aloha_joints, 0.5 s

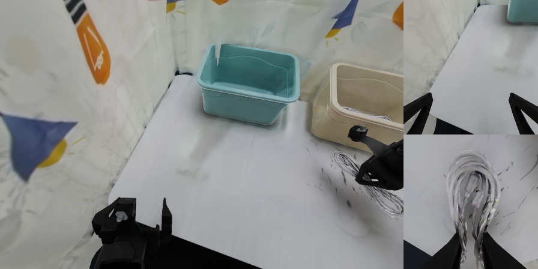R joints -68 82 110 -117 -73 -9 56, 349 -385 113, -3 1 -100, 53 -85 -2, 23. L joints -49 -2 -17 132 -17 15 -27, 289 162 120, 85 7 -53, 1 -99 -12, 99. Torso joints 60. Base. Camera 218 24 557, 50 0 -86, 0 -100 0
[-0.857, -0.040, -0.302, 2.295, -0.299, 0.270, -0.477, 0.99, -1.193, 1.430, 1.918, -2.043, -1.275, -0.154, 0.983, 0.23, 0.060, 0.000, 0.000, 0.000]

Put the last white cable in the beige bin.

[-0.857, -0.040, -0.302, 2.295, -0.299, 0.270, -0.477, 0.99, -1.402, 1.484, 1.769, -1.912, -1.314, 0.355, 1.215, 0.00, 0.060, 0.000, 0.000, 0.000]
